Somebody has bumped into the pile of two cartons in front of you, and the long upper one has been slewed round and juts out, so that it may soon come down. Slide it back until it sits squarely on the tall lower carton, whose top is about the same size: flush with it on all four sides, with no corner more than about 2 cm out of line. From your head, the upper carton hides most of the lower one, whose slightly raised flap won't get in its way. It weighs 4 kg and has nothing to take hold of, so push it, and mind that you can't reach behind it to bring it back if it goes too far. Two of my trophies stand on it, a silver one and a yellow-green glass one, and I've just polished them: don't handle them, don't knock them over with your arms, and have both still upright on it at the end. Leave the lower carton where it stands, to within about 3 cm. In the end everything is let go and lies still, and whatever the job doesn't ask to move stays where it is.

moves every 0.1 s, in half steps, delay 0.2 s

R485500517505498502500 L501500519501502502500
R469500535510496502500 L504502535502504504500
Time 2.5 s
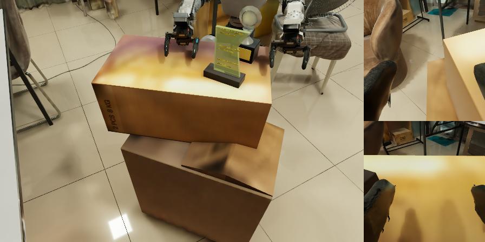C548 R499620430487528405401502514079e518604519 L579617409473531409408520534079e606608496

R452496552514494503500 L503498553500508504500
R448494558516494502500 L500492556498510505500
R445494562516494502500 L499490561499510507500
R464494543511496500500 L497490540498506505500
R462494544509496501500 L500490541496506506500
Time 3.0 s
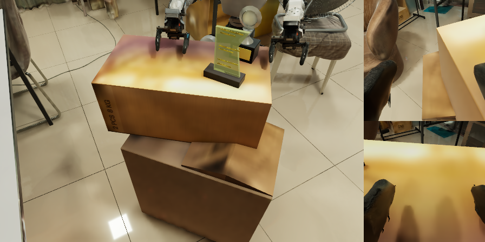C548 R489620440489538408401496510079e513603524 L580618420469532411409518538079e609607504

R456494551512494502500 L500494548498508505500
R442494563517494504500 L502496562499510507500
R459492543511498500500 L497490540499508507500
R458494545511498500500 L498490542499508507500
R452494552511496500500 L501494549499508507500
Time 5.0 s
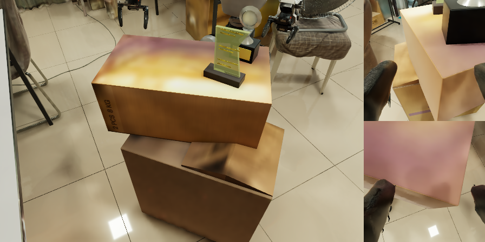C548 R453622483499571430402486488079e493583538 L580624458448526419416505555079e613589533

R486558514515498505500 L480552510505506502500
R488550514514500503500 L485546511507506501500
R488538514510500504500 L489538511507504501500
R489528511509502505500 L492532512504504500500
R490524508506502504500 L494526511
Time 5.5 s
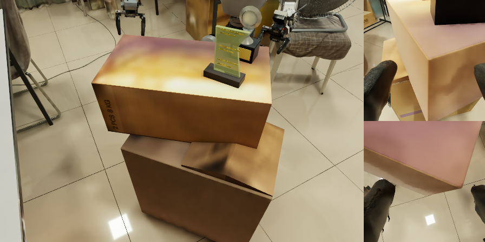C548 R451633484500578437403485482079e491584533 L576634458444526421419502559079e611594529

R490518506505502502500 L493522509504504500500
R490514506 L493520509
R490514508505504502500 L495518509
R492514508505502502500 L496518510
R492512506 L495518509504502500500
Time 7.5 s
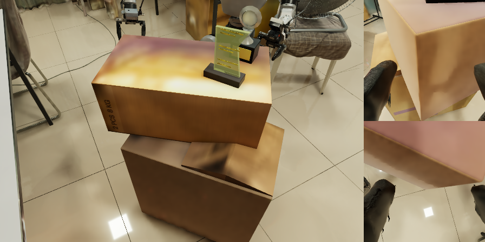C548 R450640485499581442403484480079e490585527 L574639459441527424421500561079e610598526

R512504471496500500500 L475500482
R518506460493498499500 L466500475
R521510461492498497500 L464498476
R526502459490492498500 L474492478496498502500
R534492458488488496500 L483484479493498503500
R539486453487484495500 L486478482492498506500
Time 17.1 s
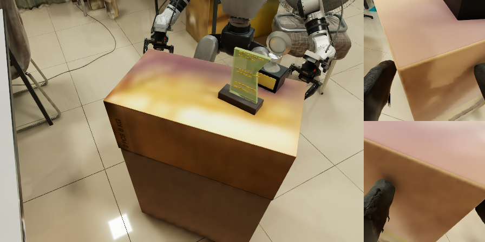C548 R478641454495532405401483499080e508601523 L587640409430533436432500574079e614601478

R510474528496496500500 L525476524
R505472522495500498500 L527468513
R504474524 L530468509
R502476532 L536472513
R503478523495498498500 L530474509
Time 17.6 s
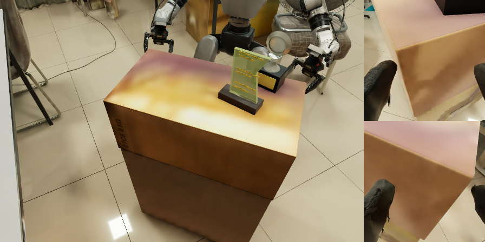C548 R478638462496532405402482498080e509601530 L592638416429534439434499575079e618601484

R503482518 L528476506
R503488512 L522482500
R505488511 L521484498
R505490511 L520486501
R504490514 L523486503
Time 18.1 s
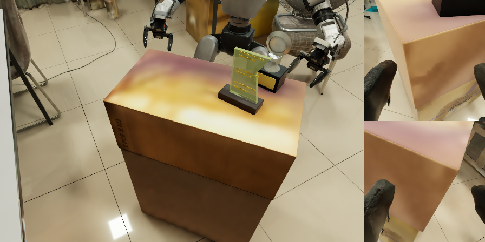C548 R477634466497531405402481497080e510600536 L595635419428533439435499576079e622600489

R502490514 L522484502
R502490514 L524484501
R504492509 L521488498
R503496503 L516490496
R504498500 L512492493
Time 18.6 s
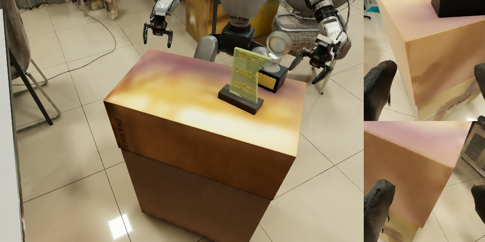C548 R477633469497531405402481497080e510599538 L598634421428533439435499576079e623600491

R504498500 L512492493
R504498500 L514494492
R504498500 L514494492
L511496495
L507498497
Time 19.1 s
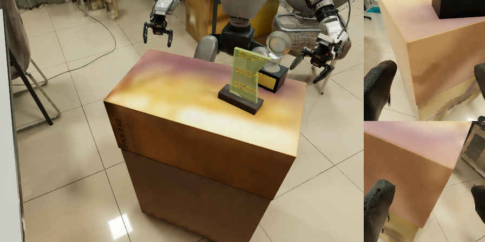C548 R477633469497530405402482497080e511599538 L598633420429533438434499575079e623600491

L504498498
hold
hold
hold
hold
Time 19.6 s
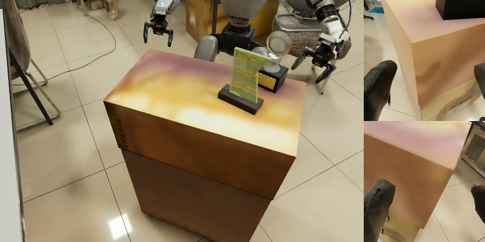C548 R478633469497530405402482497080e511599538 L599633420429533437433499575079e623600491

hold
hold
hold
hold
hold
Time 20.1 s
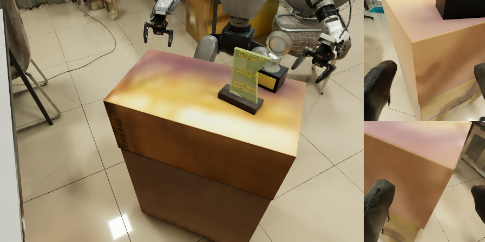C548 R478633469497530405402482497080e511599539 L599633420429533437433499575079e623599491

hold
hold
hold
hold
hold
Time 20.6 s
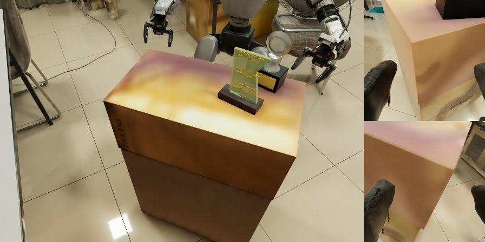C548 R478633469497530405402482497080e511599538 L599633420429533437433499575079e623599491

done
